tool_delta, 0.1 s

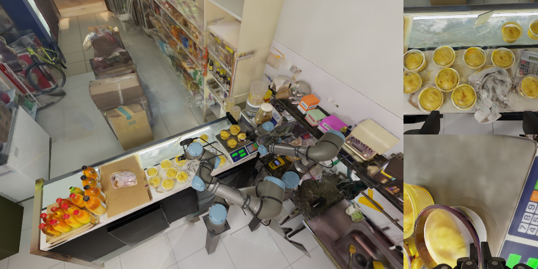R 409 1352 1069, -32 89 31, 64 45 -63, 7. L -97 1104 717, -20 88 43, 91 1 41, 88. Camera 1529, 0 77 64, 100 0 0

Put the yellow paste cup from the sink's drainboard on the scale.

R500505509499500500499
